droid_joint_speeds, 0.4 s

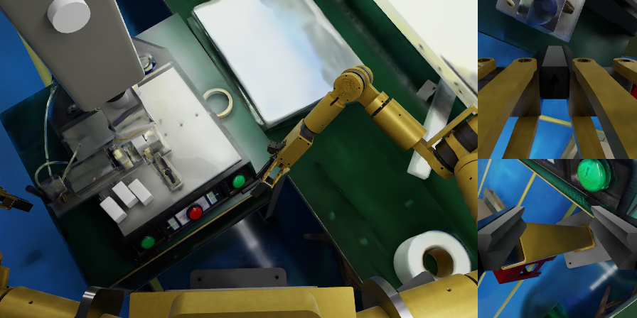R joints -40 68 45 -67 84 90 -19, 320 -58 189, -37 52 -77, 79 -27 -56, 61. L joints 70 28 -94 -113 -91 114 -13, 261 531 271, -7 -32 -94, -53 -79 31, 0. Camera 12 3 1337, 32 -1 -95, -3 -100 0

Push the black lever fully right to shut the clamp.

[0.00, 0.00, 0.00, 0.00, 0.00, 0.00, 0.00, 0.32, -0.43, -0.04, 0.36, 0.21, 0.01, 0.00, 0.04, 1.00]
